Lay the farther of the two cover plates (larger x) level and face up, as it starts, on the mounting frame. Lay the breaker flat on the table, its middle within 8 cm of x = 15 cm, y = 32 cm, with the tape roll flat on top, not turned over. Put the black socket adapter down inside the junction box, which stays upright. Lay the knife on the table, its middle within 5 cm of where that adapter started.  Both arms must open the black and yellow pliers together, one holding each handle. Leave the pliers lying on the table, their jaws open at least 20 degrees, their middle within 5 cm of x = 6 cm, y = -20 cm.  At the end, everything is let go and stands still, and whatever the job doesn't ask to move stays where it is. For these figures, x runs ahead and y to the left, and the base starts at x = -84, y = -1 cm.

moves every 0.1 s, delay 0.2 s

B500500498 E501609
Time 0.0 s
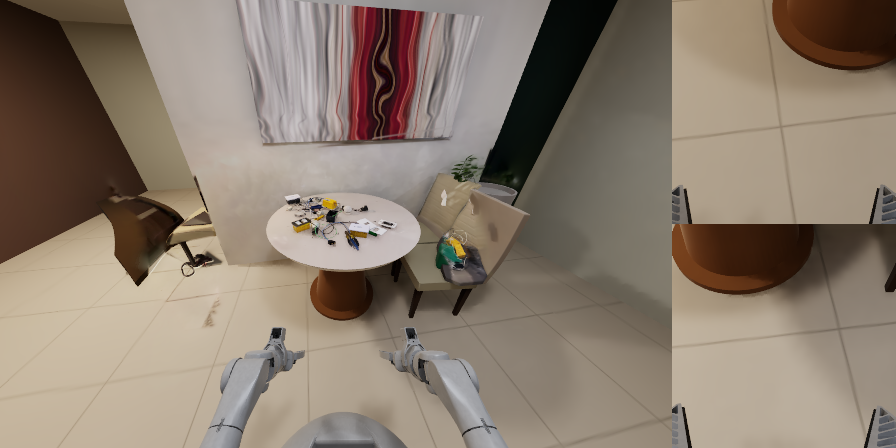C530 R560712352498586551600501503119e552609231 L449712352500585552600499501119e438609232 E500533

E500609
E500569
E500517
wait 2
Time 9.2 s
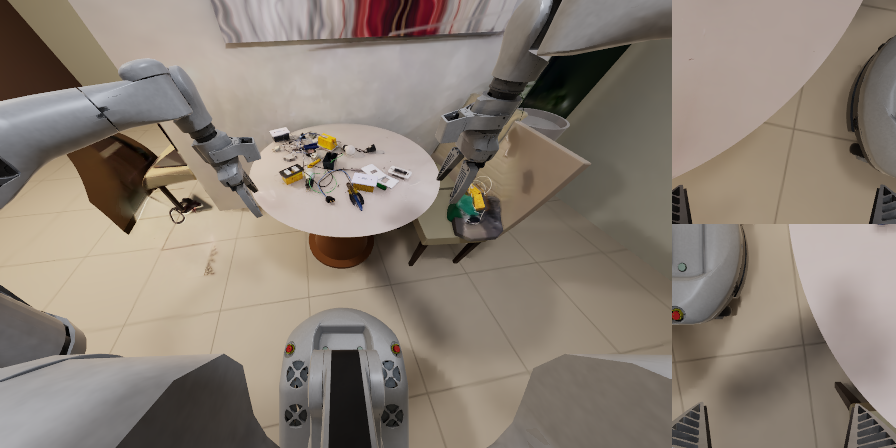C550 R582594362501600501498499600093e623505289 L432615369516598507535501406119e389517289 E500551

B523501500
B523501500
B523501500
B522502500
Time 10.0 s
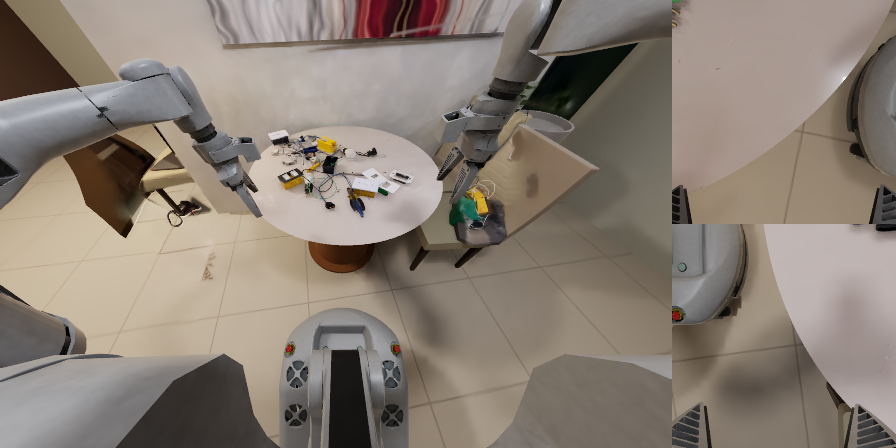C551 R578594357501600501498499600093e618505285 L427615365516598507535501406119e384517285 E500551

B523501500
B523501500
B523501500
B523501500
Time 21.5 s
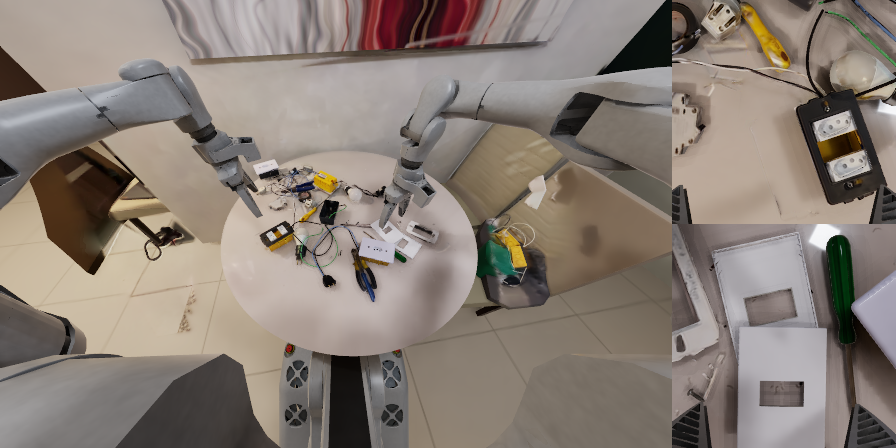C551 R552641365498600501419499441093e596540311 L432619367516598507535501406119e389520287 E500551

R500517500e496509500
R499548499e492527497
R495556497e490533496
R494534494e493520498
R495510497
R497500501
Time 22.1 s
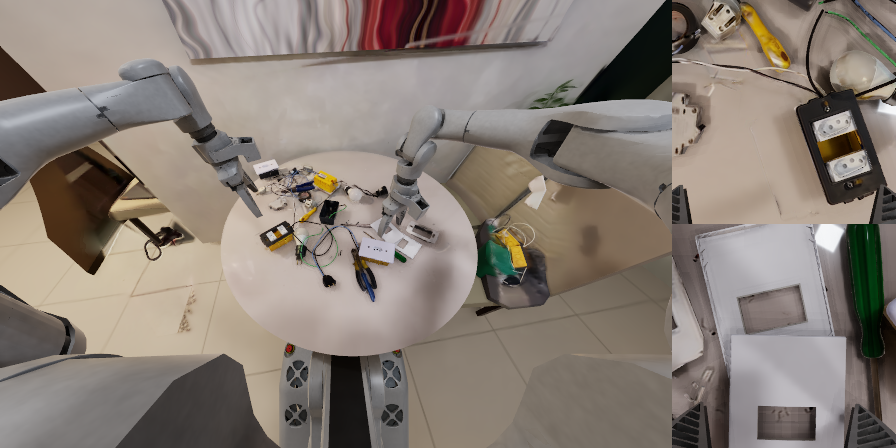C551 R553655364499600501419500441093e595547310 L432619367516598507535501406119e389520287 E500551

R498500502
R498500502
R498500502
R498500501
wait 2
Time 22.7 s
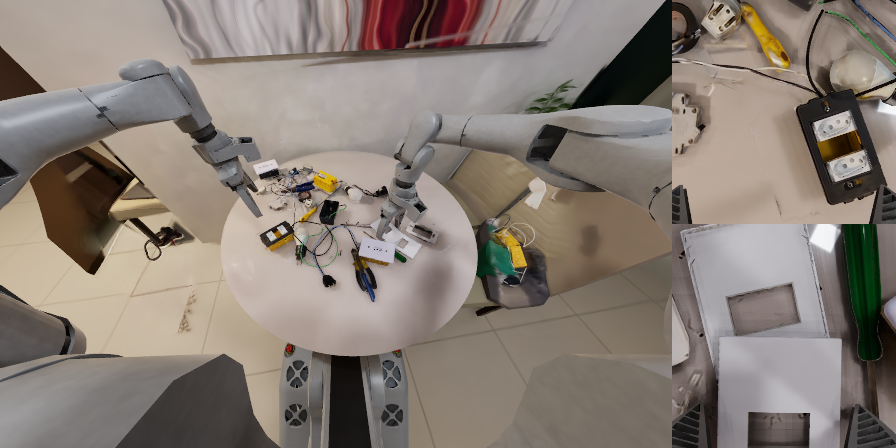C551 R552657364498600501419499441093e594549310 L432619367516598507535501406119e389520287 E500551

R499500501
R499501501
R499501501
R499502501e499487504
R499502502e498483505
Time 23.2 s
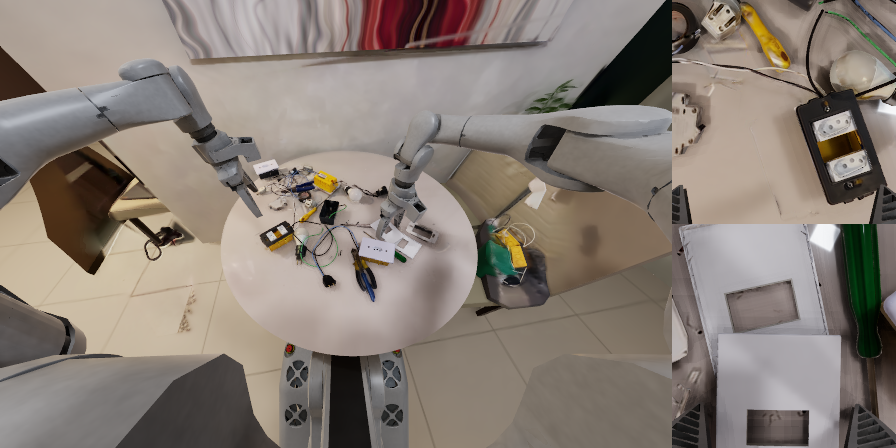C551 R552657364498600501419499441093e594548310 L432619367516598507535501406119e389520287 E500551

R500500500500500500500
R500500500
hold
hold
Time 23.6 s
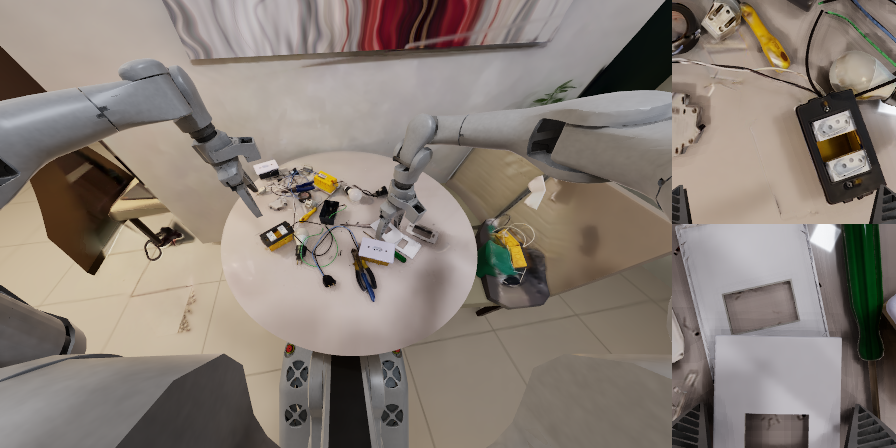C551 R552658364498600500419499441093e594545311 L432618367516598507535501406119e389520287 E500551

R501499499
R501497499
R501498500500500500460
R501499499500500500460
R502500499500500500460
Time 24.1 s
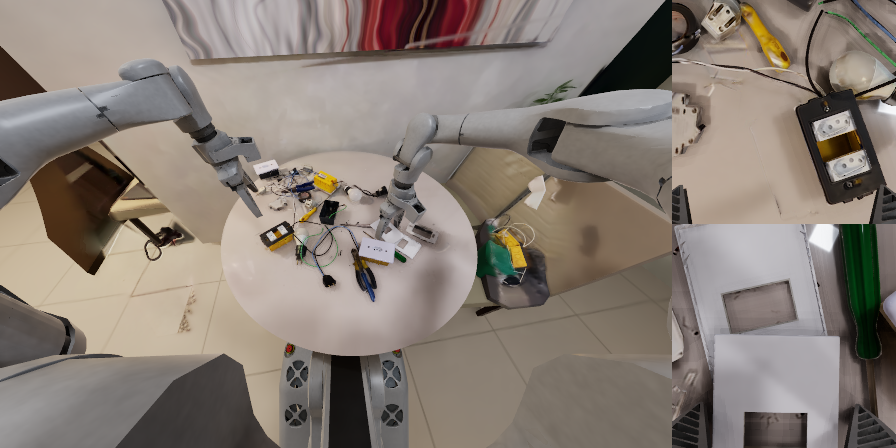C551 R552658364498600500419499441087e594545311 L432618367516598507535501406119e389520287 E500551

R501500499500500500460
R501500500500500500460e500495502
R501485500e502484503
R499470501
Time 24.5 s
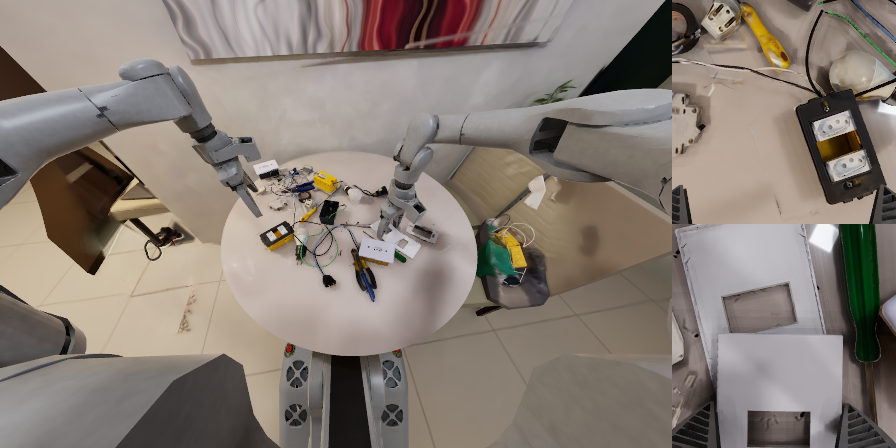C551 R552658364498600500419499441080e595544311 L432618367516598507535501406119e389520287 E500551

R505457503501498500490
R514454501500496499490
R526459499500493500490e518464494
R537466499501489500490e525465488
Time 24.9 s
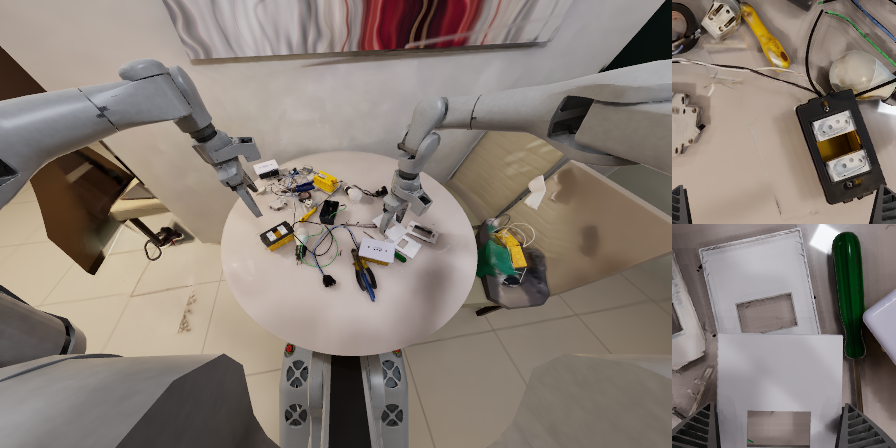C551 R553646363499600500421499439080e597536311 L432618367516598507535501406119e389520287 E500551

R524477503502493500490
R507489502
R502499499
R502500499
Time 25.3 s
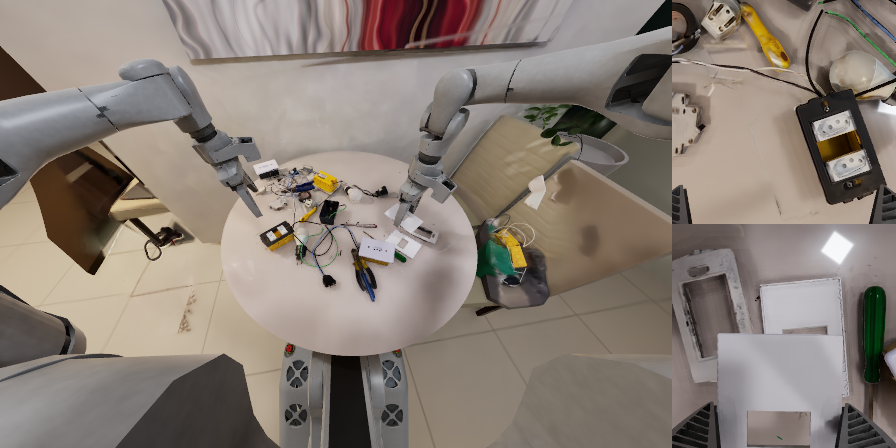C551 R563636363498600501427499432080e604526308 L432619367516598507535501406119e389520287 E500551

R502500498
R502500499
hold
hold
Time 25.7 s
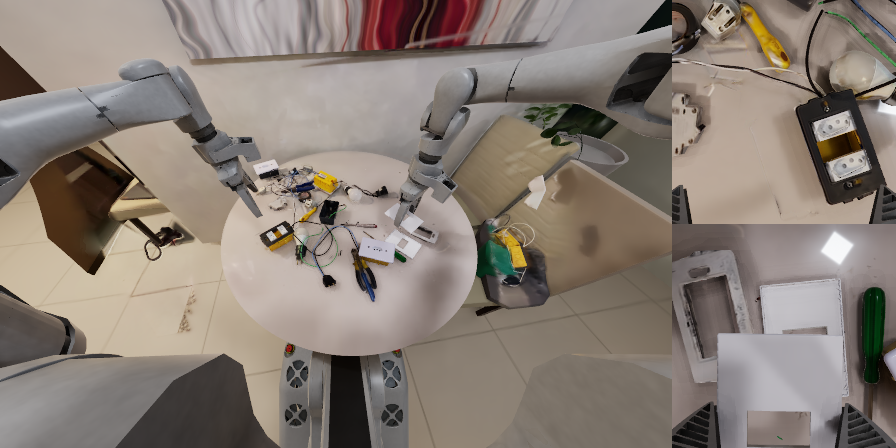C551 R563635363498600501427499432080e604526308 L432619367516598507535501406119e389520287 E500551

hold
R506503500500498500490
R511506499500497500490
R511508498499497501490
R510508499500497501490e505487496
R510508499500496501490e505483496
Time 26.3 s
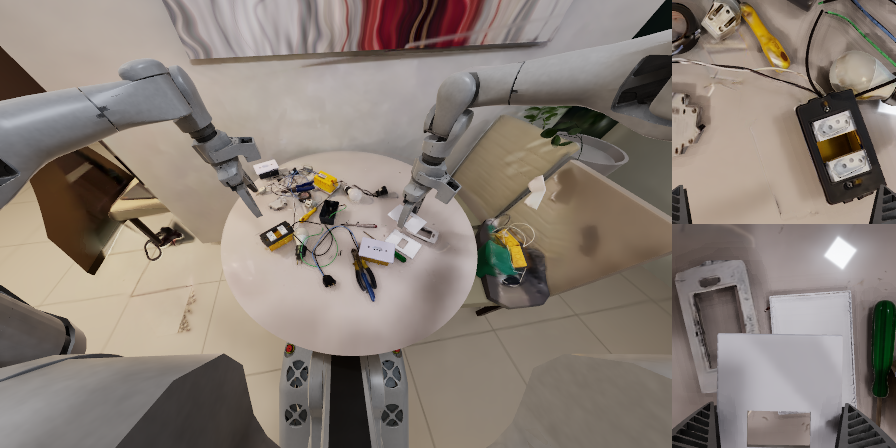C551 R566637363499600500429499429080e605526307 L432619367516598507535501406119e389520287 E500551

R505501506502495501490
R505501506502496501490
R507505501500497501490
R509507501500497501490e503493497
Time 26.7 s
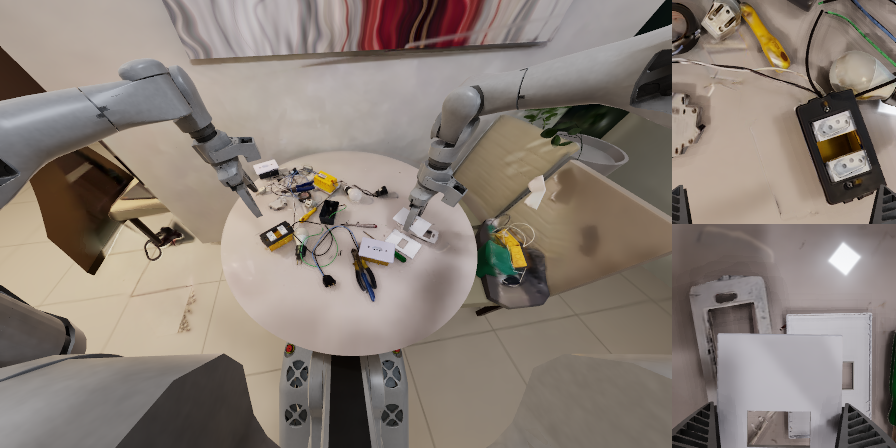C551 R571640362499600500432499426080e607523306 L432619367516598507535501406119e389520287 E500551

R510507501501497501490e504491497
R508504505502496501490
R508505503501495501490
R510507500500496500490
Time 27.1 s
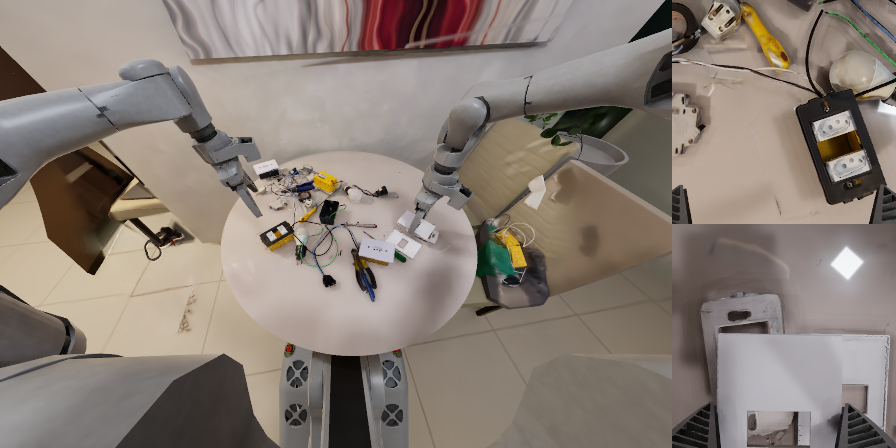C551 R577643361499600499436499423080e609521304 L432619367516598507535501406119e389520287 E500551

R507505500
R506506501500497501490
R508509501500496501490
R508510500501497501490
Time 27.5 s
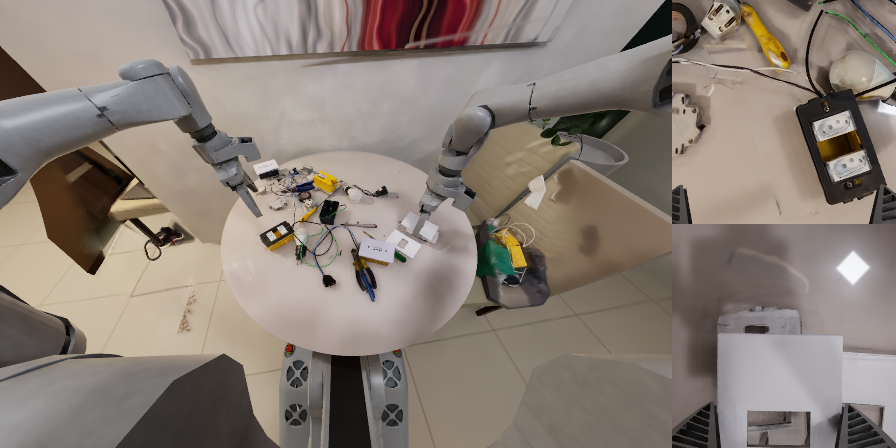C551 R581645361499600499440499420080e611521302 L432619367516598507535501406119e389520287 E500551

R509510500501497501490
R509511499500496501490
R508511499500496501490
R504508499
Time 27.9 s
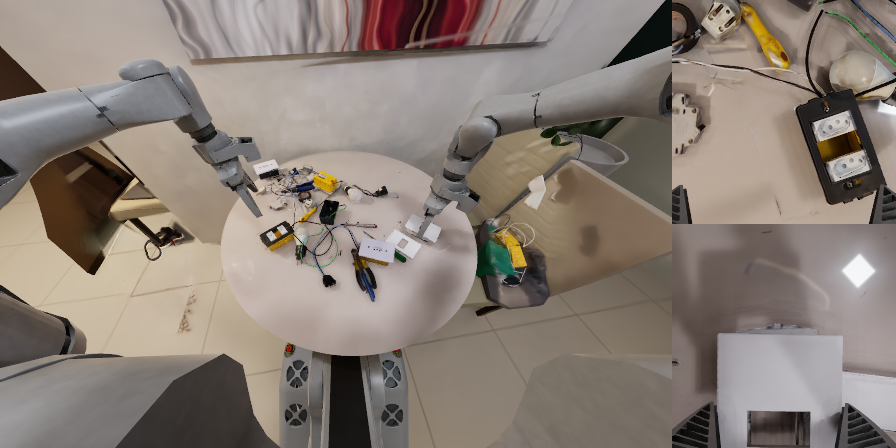C551 R585648362499600500443500418080e613521301 L432619367516598507535501406119e389520287 E500551

R500508499
R499510499
R499508500500500500515
R499504501500500500515
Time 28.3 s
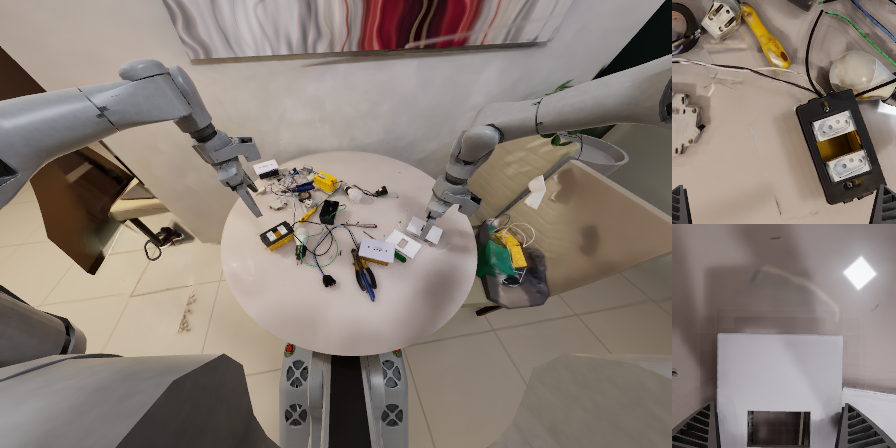C551 R587651361498600500446499416080e614523300 L432619367516598507535501406119e389520287 E500551

R498501501500500500514
R497501500
R497501500
R497501500
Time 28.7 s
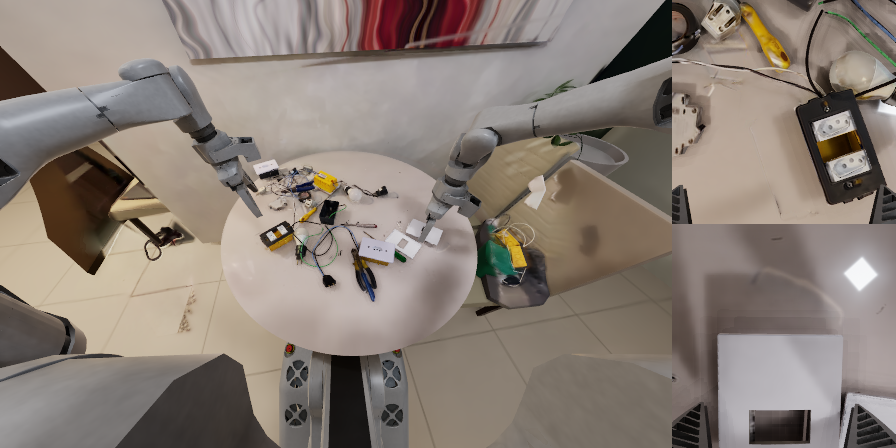C551 R588653361499600500446500416092e613523300 L432619367516598507535501406119e389520287 E500551

R497501500
R498491500
R499482500
R496467507501497500463
R493458514502494499463
